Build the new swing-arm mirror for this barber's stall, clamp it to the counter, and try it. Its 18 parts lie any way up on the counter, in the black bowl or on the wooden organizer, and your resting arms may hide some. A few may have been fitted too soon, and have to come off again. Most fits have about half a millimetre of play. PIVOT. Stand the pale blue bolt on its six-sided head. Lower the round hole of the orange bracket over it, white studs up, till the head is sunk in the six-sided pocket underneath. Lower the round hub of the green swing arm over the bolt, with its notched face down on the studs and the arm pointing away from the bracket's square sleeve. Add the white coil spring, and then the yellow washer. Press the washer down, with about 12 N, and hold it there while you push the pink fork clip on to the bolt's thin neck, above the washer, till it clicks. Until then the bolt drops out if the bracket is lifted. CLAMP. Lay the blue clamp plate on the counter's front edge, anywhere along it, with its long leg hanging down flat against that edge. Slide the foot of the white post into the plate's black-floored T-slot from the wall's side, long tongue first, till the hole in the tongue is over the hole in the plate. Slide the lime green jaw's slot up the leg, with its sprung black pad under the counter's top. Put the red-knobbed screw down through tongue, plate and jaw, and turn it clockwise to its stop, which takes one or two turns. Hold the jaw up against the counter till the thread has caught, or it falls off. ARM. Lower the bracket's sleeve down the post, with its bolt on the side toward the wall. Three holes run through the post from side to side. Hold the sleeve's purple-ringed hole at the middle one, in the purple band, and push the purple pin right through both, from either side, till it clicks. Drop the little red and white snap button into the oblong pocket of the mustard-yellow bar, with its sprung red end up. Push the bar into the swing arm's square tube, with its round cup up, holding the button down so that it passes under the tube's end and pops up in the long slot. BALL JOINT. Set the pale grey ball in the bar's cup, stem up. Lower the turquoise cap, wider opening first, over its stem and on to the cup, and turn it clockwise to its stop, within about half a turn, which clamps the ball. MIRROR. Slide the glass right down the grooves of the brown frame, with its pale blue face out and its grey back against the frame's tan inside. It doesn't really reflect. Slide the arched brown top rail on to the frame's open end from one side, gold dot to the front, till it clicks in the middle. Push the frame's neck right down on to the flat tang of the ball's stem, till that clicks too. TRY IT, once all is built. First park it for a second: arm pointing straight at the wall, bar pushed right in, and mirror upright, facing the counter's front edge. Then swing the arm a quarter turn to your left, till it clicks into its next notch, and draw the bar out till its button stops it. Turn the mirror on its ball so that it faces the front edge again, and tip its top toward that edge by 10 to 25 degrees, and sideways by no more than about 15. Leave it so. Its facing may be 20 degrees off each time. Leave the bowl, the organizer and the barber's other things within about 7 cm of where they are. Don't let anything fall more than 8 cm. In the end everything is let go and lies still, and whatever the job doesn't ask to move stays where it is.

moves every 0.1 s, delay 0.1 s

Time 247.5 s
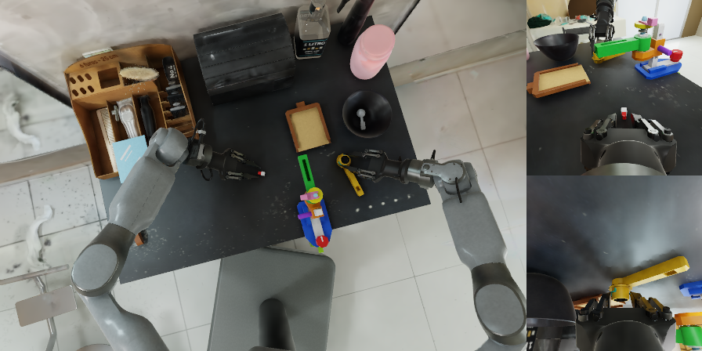C583 R563782299421556525469499405037e623692202 L500785289582555485482500402029e410709223

L501503498e504495503
L500501499501501500471
L500500500501501500471
L500501500500500500481
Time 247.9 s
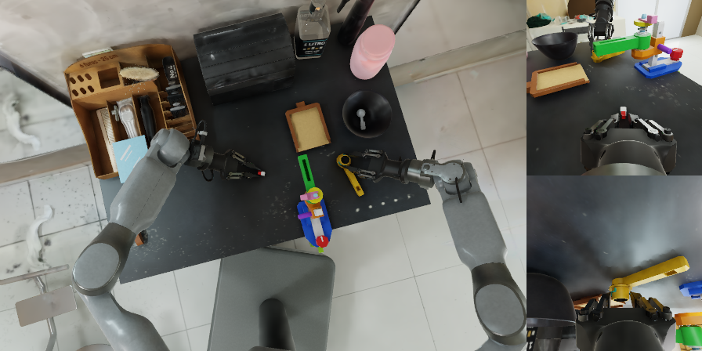C583 R563782299421556525469499405037e623692202 L500786289582555485481500402007e410708224

L500501500500500500494
L500501500500500500494
L500501500500500500494
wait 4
R501492500 L500496500
R501484500 L500491500
R492467511 L500478500
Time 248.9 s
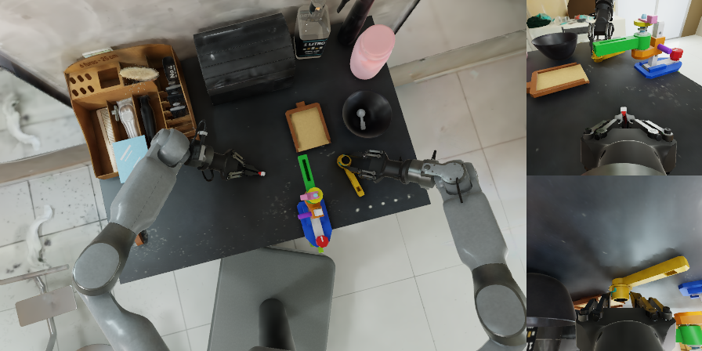C583 R563780298421557525469498405037e623690202 L500785289582555485482500402007e410707224

R482457520501501500490 L500468501500501501494
R467461534502502500490 L507457503507506507494
R457471542503503499490 L513451505513511512494
R451483543502504499490 L520455506517514516494
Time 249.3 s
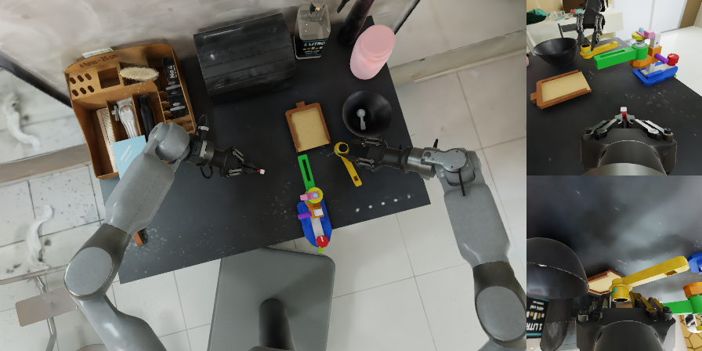C583 R555767310423557529465499406037e617686206 L502770290575564484474506404007e412698224

R448487541501504500490 L519467506519515518494
R447490540501505500490 L520476505519516519494
R446491539501506500490 L520478505519516519494
R444493533500506501490 L519481505518515519494
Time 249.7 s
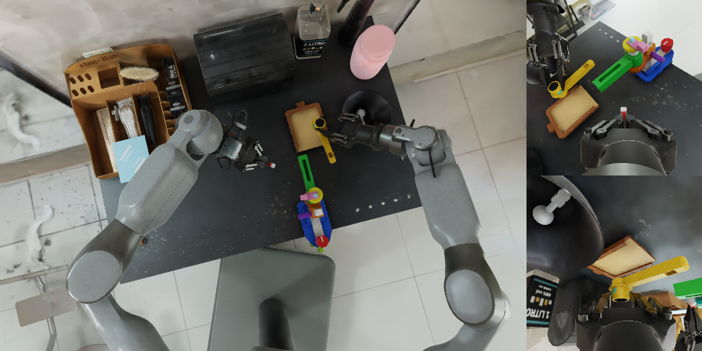C583 R536763326427558536456500410037e604687214 L509760293551586491450521416007e422683227

R443494529499507502490 L518483506518515519494
R459496510499505502490 L518486506519515519494e537462500
R476498493499503501490 L519487506519515520494e538463498
R492498492 L516489505519515521494
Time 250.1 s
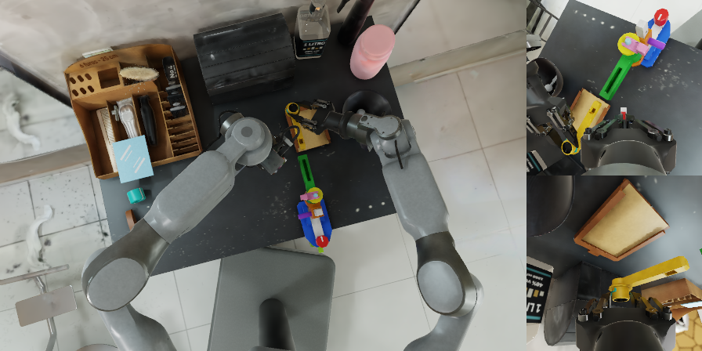C583 R521763332429558541449498414037e596688218 L516755297524597508428524435007e436669228

R497495498 L518490505518515519494
R499496501 L517492505518515519494
R499497501e505505499 L517494506518515520494
R498496501e505506499 L517497505518515520494
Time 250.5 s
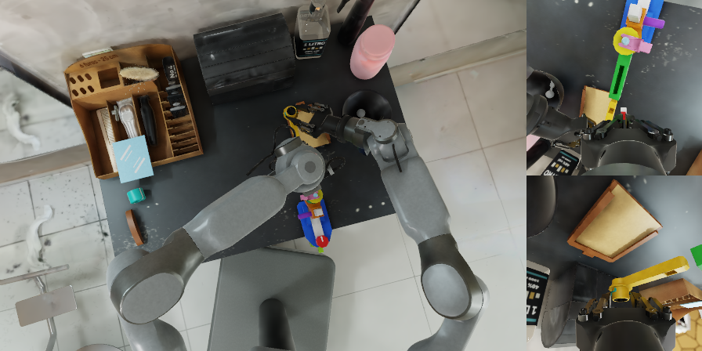C583 R521762331430559541449498414037e597686217 L523752300501595532410515458007e452660227

R498496501 L518500505518515520494e534497500
R499500501 L512505503513511515494e520507505
R500500500 L510512498507507508494
L503507499503503504494
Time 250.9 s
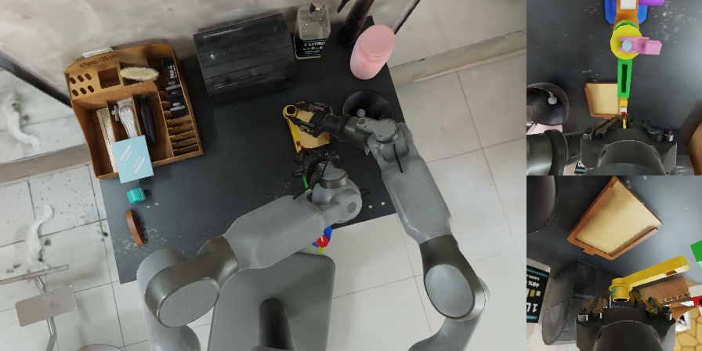C583 R521761331429557541448498414037e598687217 L529753302488585551403502475007e463659227

L500502499
hold
hold
hold
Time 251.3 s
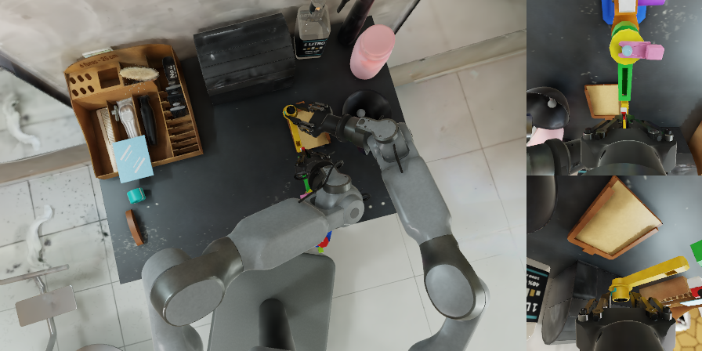C583 R521761331429557541448498414037e598687217 L530754302488585551403500476007e464659228

hold
R501501498
R502501497501499500490
R502500496
R502499497
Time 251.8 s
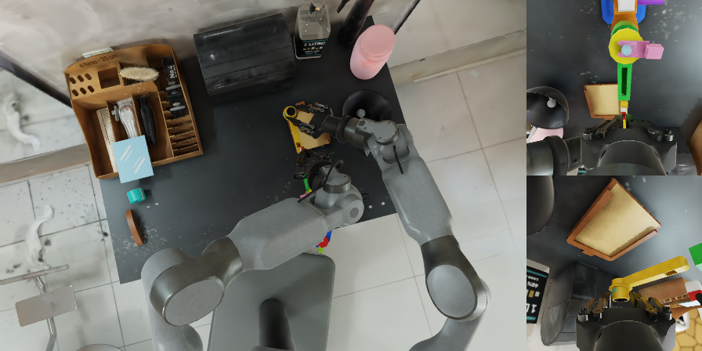C583 R521762330429557541449498414037e599687216 L529754302488585551403500476007e464659228

R502498497
R502498497
R502499497
R502499497e508501497
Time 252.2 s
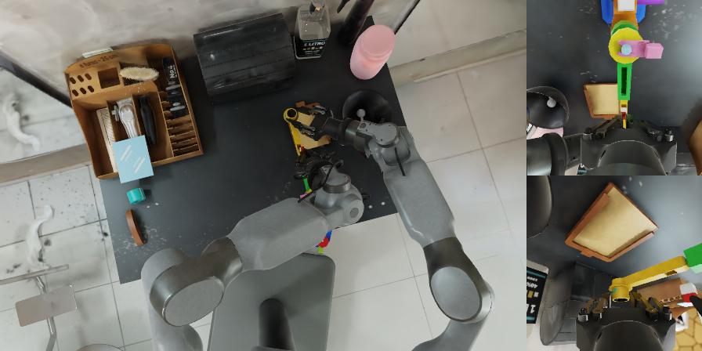C583 R521762329429557541449498414037e601687215 L529754302488585551403500476007e464659228

R502499497e509501496
R501497497
R501500496
R501499496
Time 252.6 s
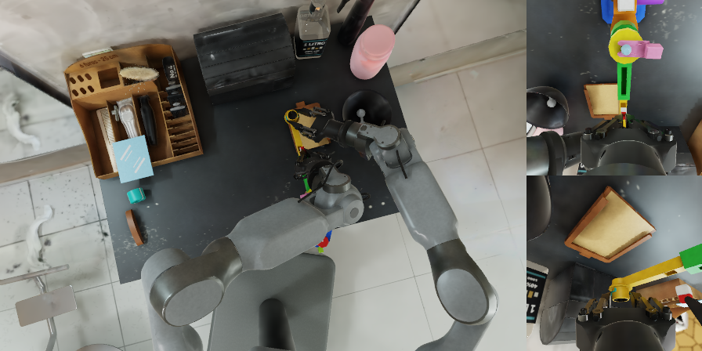C583 R522761327429557541449498414037e603687215 L529754302488585551403500476007e464659228

R501499496
R501499496
R501500496
R502499496
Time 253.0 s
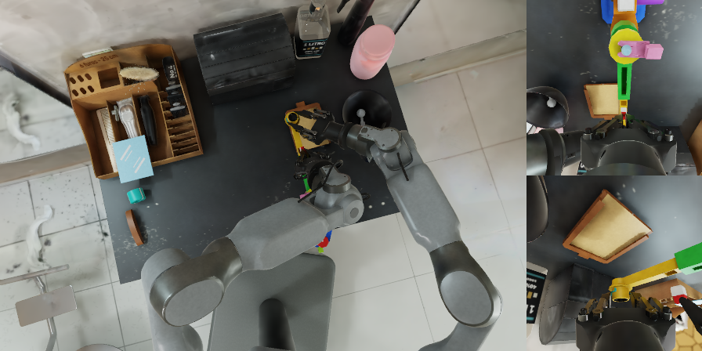C583 R522761326429557541449498414037e604686214 L529754302488585551403500476007e464659228

R502500496
R502500497
hold
hold
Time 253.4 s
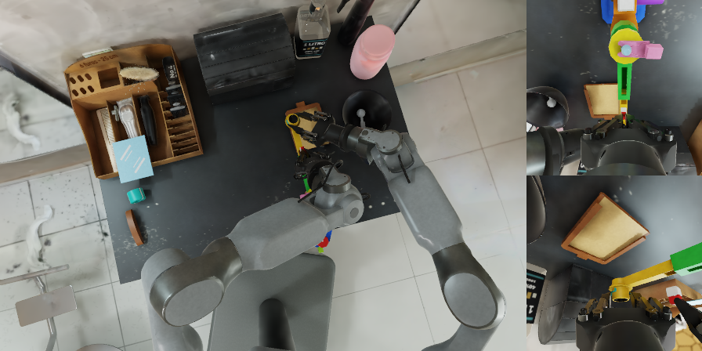C583 R522761325429557541449498414037e605685213 L529754302488585551403500476007e464660228

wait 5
L500504499
L499508498
L499510498e492513508
L500510499e491516509
L502510498
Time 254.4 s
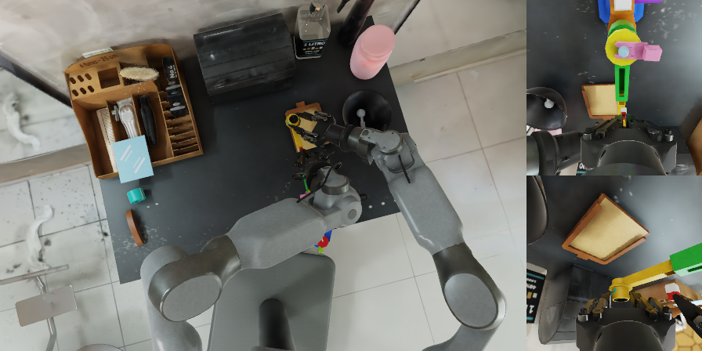C583 R523761325429557541449498414037e605685213 L528756302487585552403500476007e463662229

L503507498
L502505499
L502505499e495510505
L502504499e494512506
